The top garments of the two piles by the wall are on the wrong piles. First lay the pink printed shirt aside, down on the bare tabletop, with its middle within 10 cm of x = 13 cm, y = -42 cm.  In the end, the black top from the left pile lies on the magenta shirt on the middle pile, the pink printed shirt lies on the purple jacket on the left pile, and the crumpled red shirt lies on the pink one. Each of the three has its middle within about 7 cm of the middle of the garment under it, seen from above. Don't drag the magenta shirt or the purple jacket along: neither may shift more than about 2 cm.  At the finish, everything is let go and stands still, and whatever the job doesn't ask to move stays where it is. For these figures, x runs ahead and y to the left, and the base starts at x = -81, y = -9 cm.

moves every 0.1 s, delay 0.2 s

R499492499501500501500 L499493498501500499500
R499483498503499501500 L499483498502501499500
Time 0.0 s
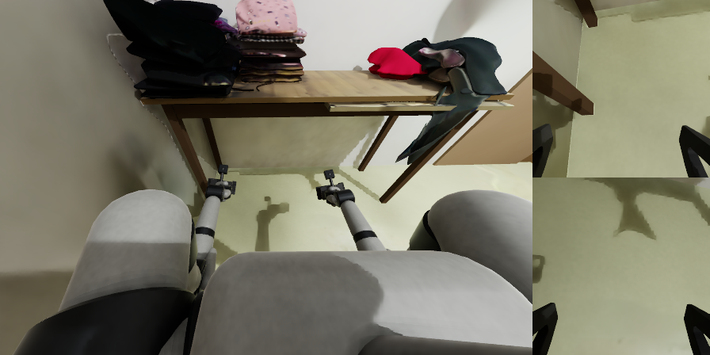C545 R586661383513567573597477504089e576605266 L444654387487564575598519500089e455605267

R496466495505498503500 L497469494504502497500
R497458490505499505500 L495460490506503496500
R496446489507498506500 L492449486507503495500
R494441488508497506500 L494446483507504494500
R494439486509498506500 L495442483508504494500
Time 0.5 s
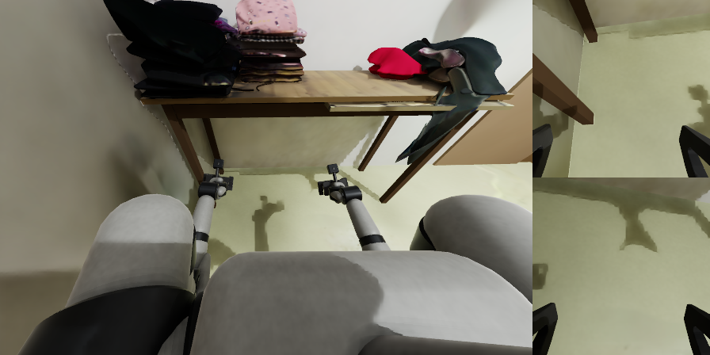C545 R582643381506561579599484505089e578606260 L442638383493558581599514499089e452606261

R493440486508498507500 L496443483507504495500
R491441487508497507500 L498443483507505494500
R492438488509497507500 L498441485508505494500
R491437490509497507500 L498440488508505495500
R490437493509498506500 L499439491508505495500
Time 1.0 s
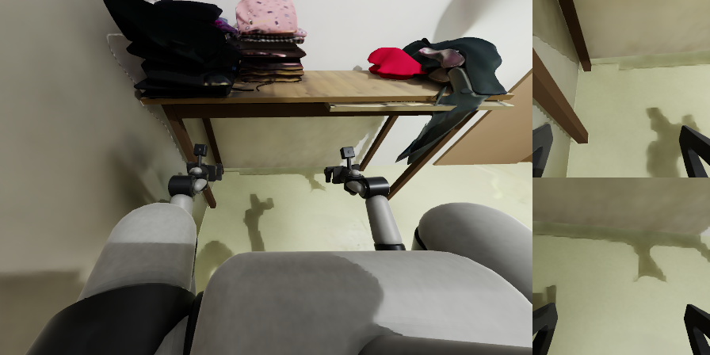C545 R579611375496549587600495508089e580607255 L438608375503547588600504495089e448606254

R489436497509498504489 L499437497509505497489
R489431501510498502489 L500433501510505498489
R493430504510499498485 L501432504510505498486
R492430506510499498491 L500432506510505499493
R490429506511499499486 L501431506510505499488e487467514
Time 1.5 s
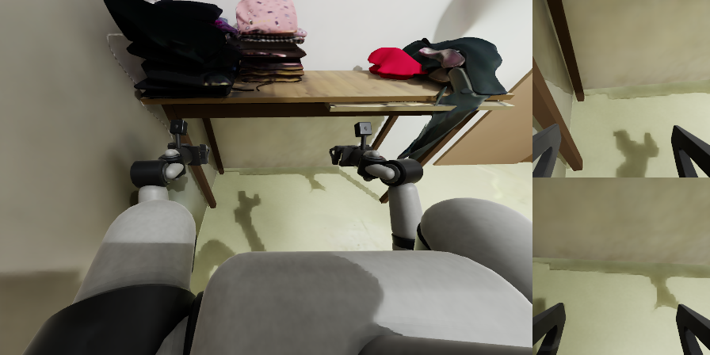C545 R573582373488536593599503511074e587601259 L436580372511534593599499489075e444602258

R491428507511497500491e512456511 L500431505509505499492e487459507
R494453503507499500495e511456495 L497456504505502501500e494460494
R499474499504502499500e509459483 L498477502e502466485
R498473499503502499493e508459485 L501477501502502499495e502466486
R494458502505500499493e507456494 L498463503504503499494e500461493
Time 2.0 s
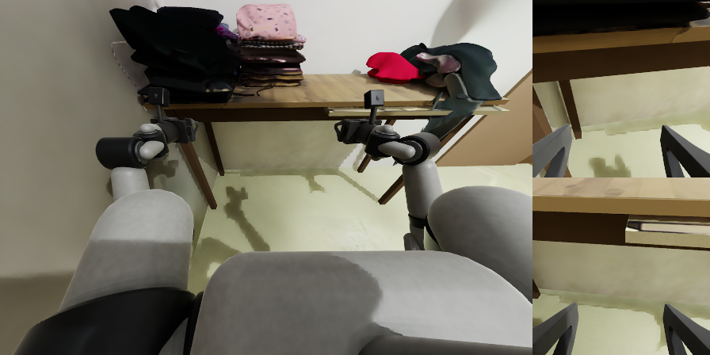C546 R567558378485523596599502515059e593589268 L433557376516522596599500484062e437593265

R496460501506501499500e506457492 L499464503504503500500e501462491
R497470499504502499500e506459487 L500471502503502500500e502463489
R498478498502502499500e503462485 L500478501502502500500e503465487
R498483498e502471489 L501486501e503474490
R501489499e502480492 L501491501e503482494
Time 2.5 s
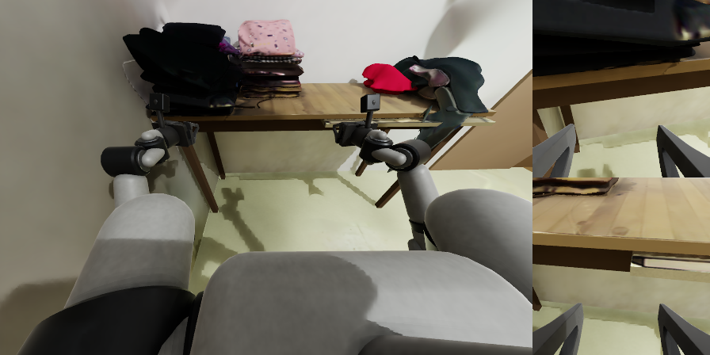C545 R566562377484518597599501517052e597592263 L433561375518517597598500481057e439597259

R500496498 L500495501
R501496499 L499497501
R501498499
R501498499
R501498499
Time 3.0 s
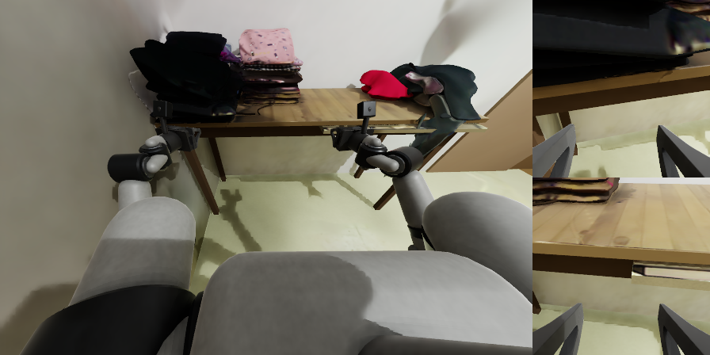C546 R567568377485518597599501516052e598594261 L436567376520517597598500480057e441600258

hold
R500497500 L501498500
R500498500
hold
hold
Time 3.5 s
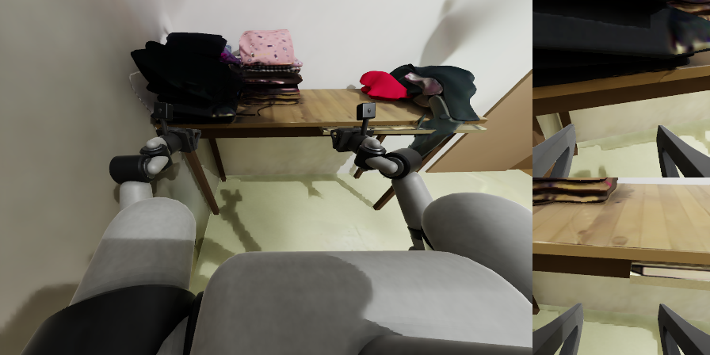C545 R569571376485518597599500515052e600597260 L437571375520517597598500480057e443603256

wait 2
R500492500e500492500 L500491500e500492500
R500485500e500485500 L500485500e500485500
R500479500e500479500 L500479500e500480500
R500477500e500478500 L500477500e500478500
R500477500e500477500 L500477500e500478501
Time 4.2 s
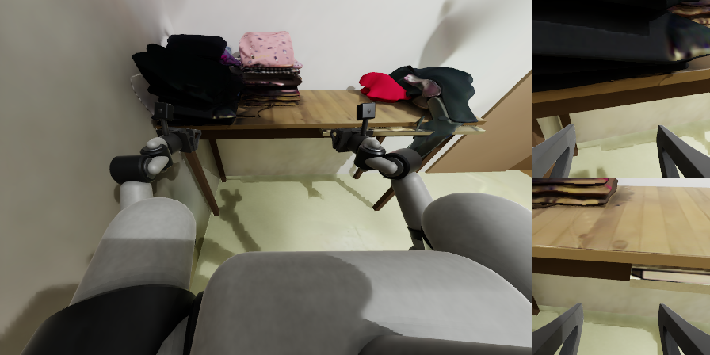C545 R569570376485518597599500515052e600596260 L437570375520517597598500480057e443602256

R500477500e500477500 L500477500e500478500
R501477500e500477500 L500477500e500478500
R501477500e500477500 L500477500e500478500
R501478500e500478500 L500477500e500478501
R500478500e500478500 L500477500e500478500
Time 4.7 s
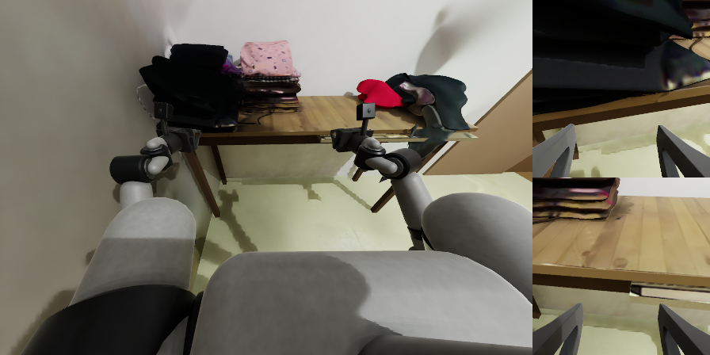C546 R564567377485518597599500515052e596594261 L432567376520517597598500480057e438600257

R500478500e500478500 L500477500e500478500
R500477500e500477500 L500477500e500477500
R500477500e500477500 L500477500e500477500
R501478501e500478500 L500478500e500478500
R500478501e500478501 L500477500e500478500
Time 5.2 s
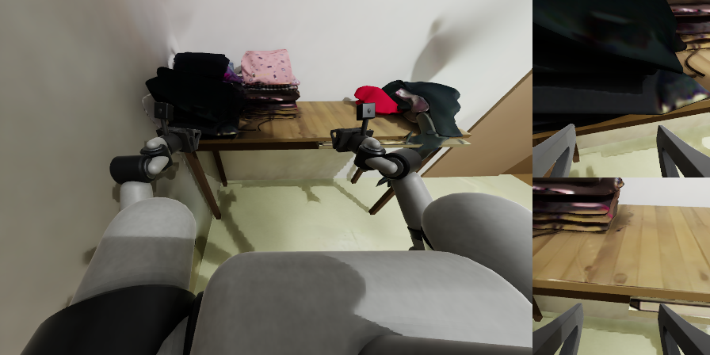C546 R567564373486518597599500515052e597590257 L435564373520517596598500479057e440596254

R500478500e500478500 L500478500e500478500
R500478500e500478500 L500478499e500478500
R501477500e500478500 L500478499e500478500
R501477500e500478501 L500478500e500478500
R500478500e500477500 L500477500e500477500
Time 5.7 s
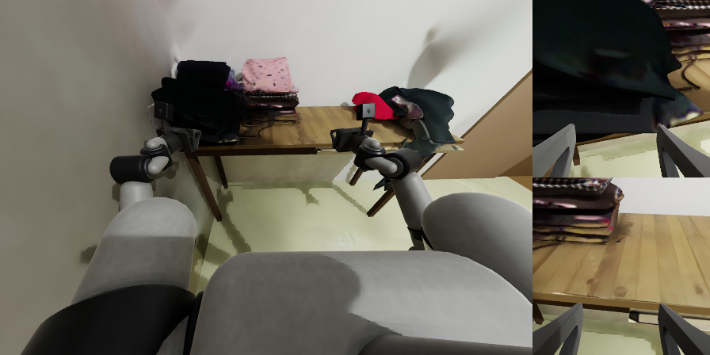C546 R565565371486518597599500515052e596591254 L433565370520517596598500479057e438597251

R500478500e500477500 L500477500e500477500
R500477500e500477501 L500477500e500477500
R500477501e500478501 L500478500e500478500
R500478501e500478501 L500478500e500478500
R501478500e500478501 L500478500e500478500
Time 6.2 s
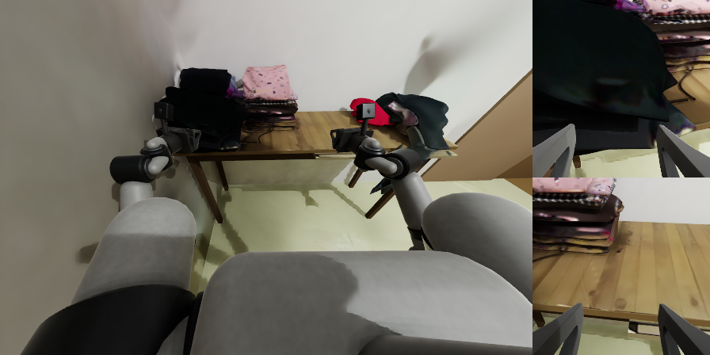C546 R565568375486518597599500515052e595594258 L433568374520517596598500479057e438600255

R501478500e500478500 L500477500e500477500
R500477501e500477501 L500478499e500477500
R500477500e500477501 L500478499e500477500
R501477500e500477501 L500477500e500477500
R500477501e500478501 L500477500e500477500
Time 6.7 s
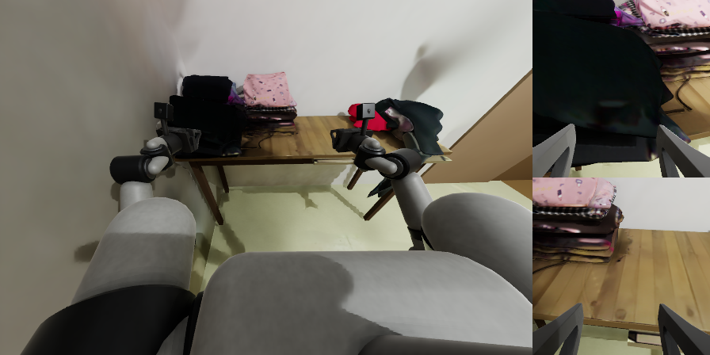C546 R567569379486518597599500514052e597595263 L435569379520517596598500479057e440601260

R500478500e500478501 L500478500e500478500
R501477500e500478501 L500478500e500478500
R500477501e500478501 L500478500e500478500
R500478500e500477501 L500478500e500477500
R501477500e500477500 L500478499e500477500
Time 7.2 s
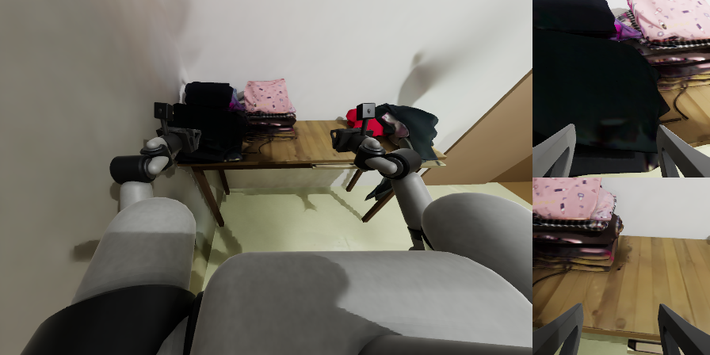C546 R567567374486518597599500515052e598593258 L435567374520517596598500479057e440599255

R500477500e500477501 L500478499e500477500
R500477501e500477501 L500477500e499477500
R500477501e500478501 L500478500e499477500
R501477501e500478501 L500478500e500478500
R501478500e500478500 L500477500e500478500
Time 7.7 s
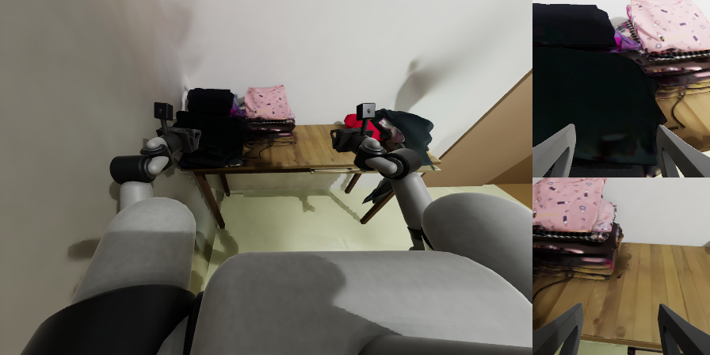C546 R567569377486518597599500515052e598595261 L435569377520517596598500479057e441601258

R500478500e500478500 L500477500e500477500
R500477500e500477501 L500477500e500477500
R501477501e500477501 L500478500e500477500
R500477501e500478501 L500478500e500478500
R500477500e500478501 L500478500e500478500
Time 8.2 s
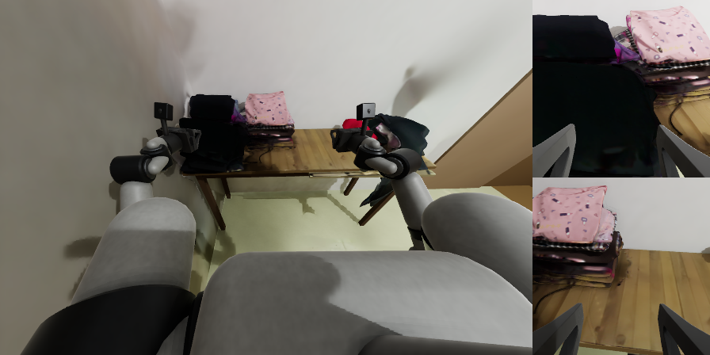C545 R566567377486518597599500515052e597593261 L435566377520517596598500479057e440599258

R501478500e500478500 L500478500e500478500
R501481501e500481501 L500481500e500481500
R500488501e500488501 L500488499e500488500
R500495500e500493500 L500495499e500493499
R501496500e500495500 L500497500e500496499
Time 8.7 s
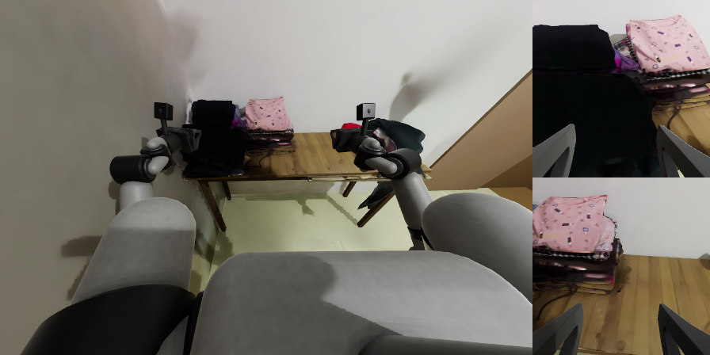C546 R568568374484518597599500516052e601595259 L436568372519517597598500481057e443601253

R501497501e500498501 L500498500e500498500
Re500498501 Le500498500
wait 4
B505500499
B510500500
B515500500
B518500500
B519499500
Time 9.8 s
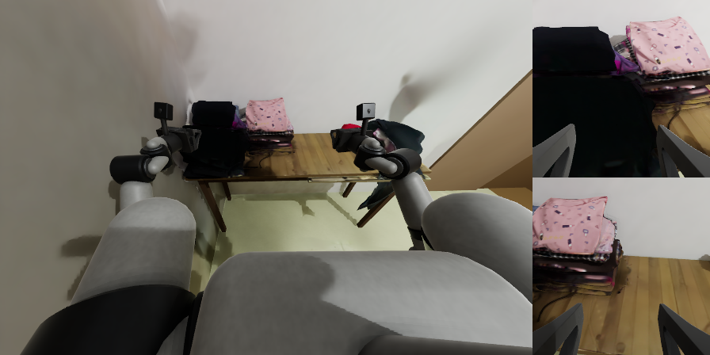C546 R568569375484518597599500516052e601595260 L436569373519517597598500481057e443601254

B520499501
B520499501
B520499501
B520499501
B519499500
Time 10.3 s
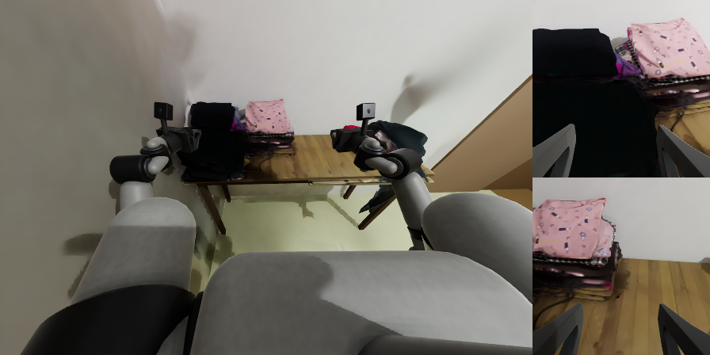C546 R566568377486518597599500514052e596594260 L434568377521517596598500479057e439600258

B519499500
B519499501
B519499501
B520498501
B520498501
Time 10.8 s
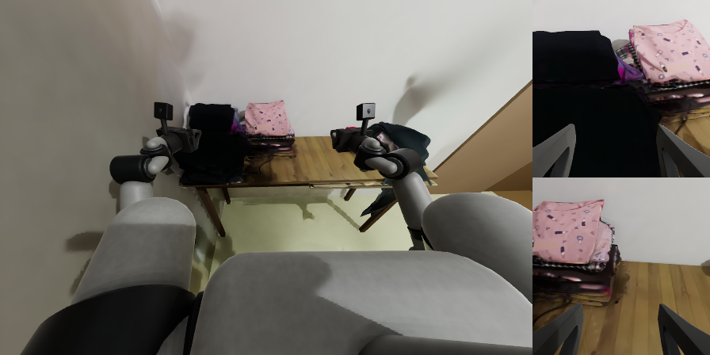C545 R565564377485518597599500515052e596590261 L433564376520517597598500480057e439596257

B520498500
B520498500
B519499501
B519499501
B519499501
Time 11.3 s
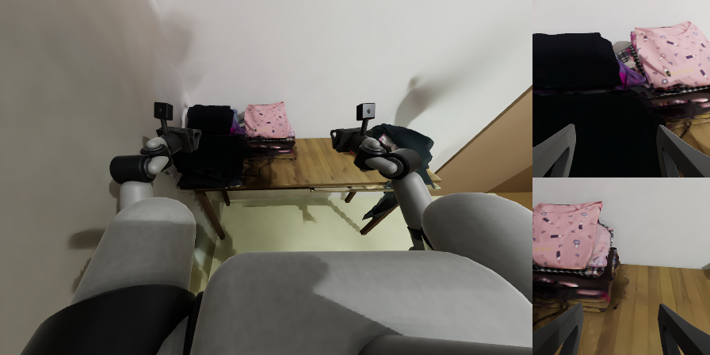C546 R565570381485518597599500515052e596596265 L433569380520517597598500480057e439602262

B519499501
B520498501
B520498501
B520498501
B520499501
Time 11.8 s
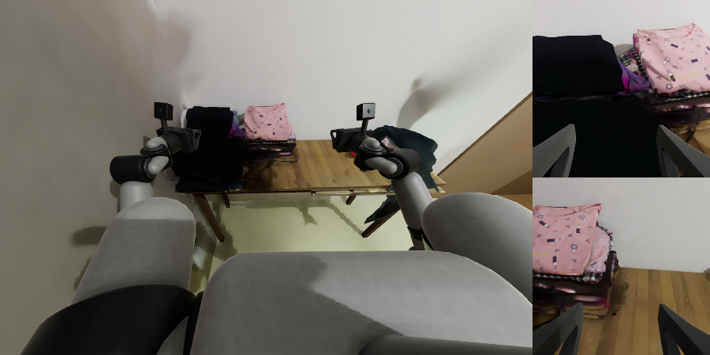C546 R566563378485518597599500515052e597589262 L434563378520517596598500480057e440595259

B519499501
B519499501
B519499501
B519499501
B520498501
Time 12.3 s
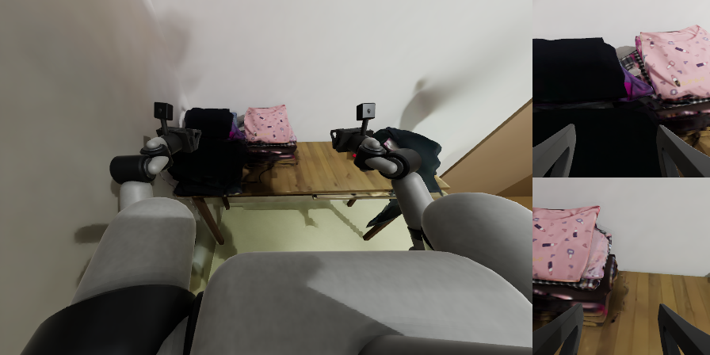C545 R566569376486518597599500515052e597595260 L434569376520517596598500479057e439601257

B520498500
B520498500
B520498501
B520499501
B519499501
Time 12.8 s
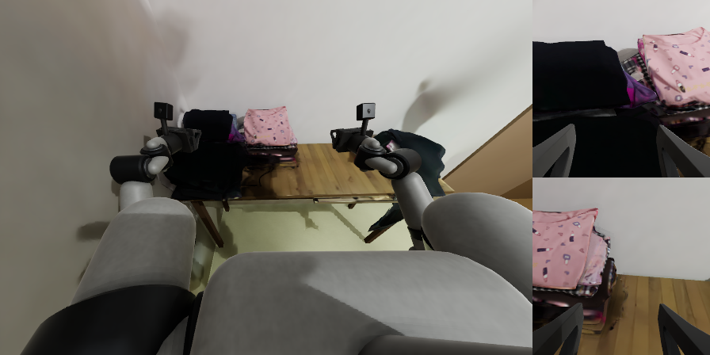C545 R566564376484518597599500516052e599590260 L434564373519517597598500481057e441596255

B519499501
B519499501
B519499501
B520499501
B520499501
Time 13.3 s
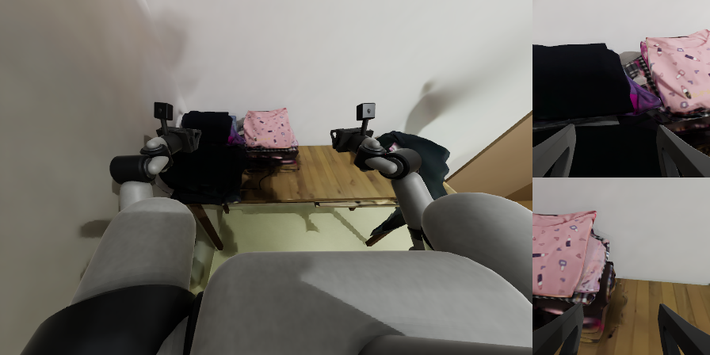C546 R566567376486518597599500514052e597593259 L434567376521517596598500479057e439599257

B520498501
B520498500
B519498500
B519499501
B519499501
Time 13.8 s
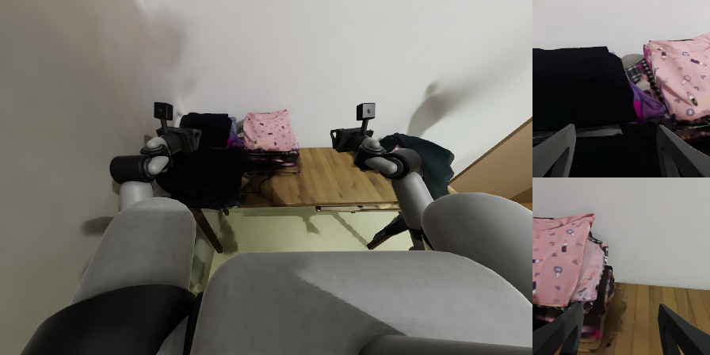C545 R566568379486518597599500514052e597593263 L434567379521517596598500479057e439600260

B519499501
B520499501
B520499501
B520499501
B520499501
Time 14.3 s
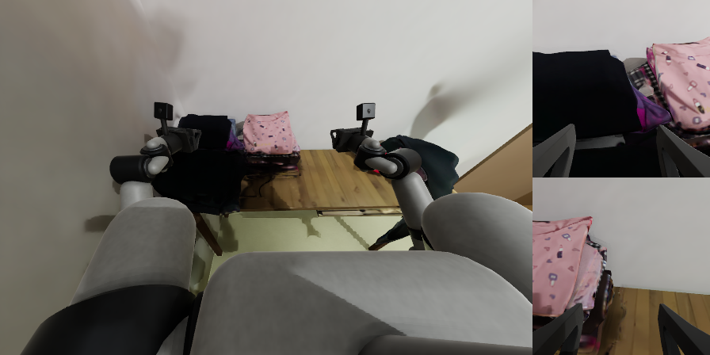C545 R564569376486518597599500515052e595595260 L432569376520517596598500479057e438601257

B519499501
B519498500
B519498501
B520498501
B520499501
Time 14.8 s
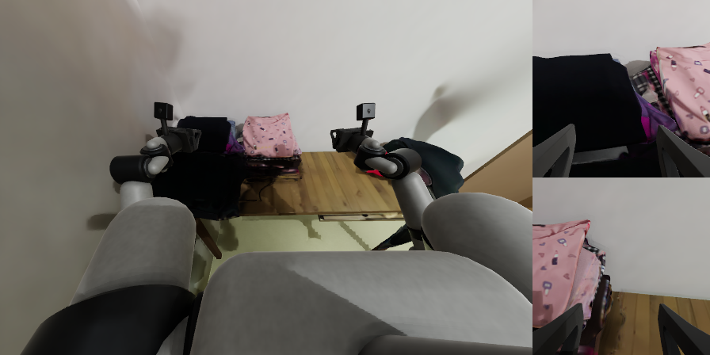C546 R565566374486518597599500514052e596592258 L433565374520517596598500479057e438598255

B520499501
B520499501
B519499501
B519499501
B519499500
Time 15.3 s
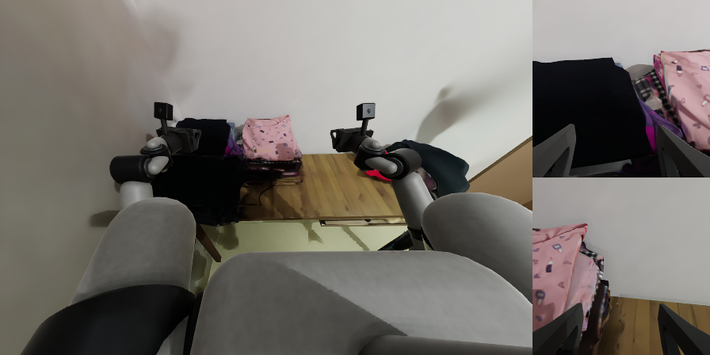C546 R564567378485518597599500515052e596593262 L432566376520517597598500480057e438599258

B519499500
B520499501
B520499501
B520499501
B520499501
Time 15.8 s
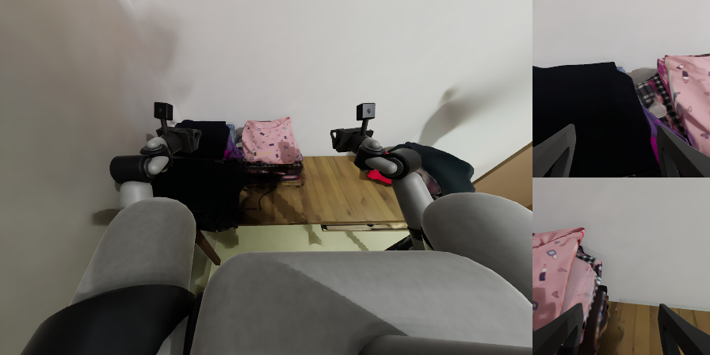C546 R566567377485518597599500515052e598593260 L434567375520517597598500480057e440599257

B519499501
B519499501
B519499501
B519499501
B520499501
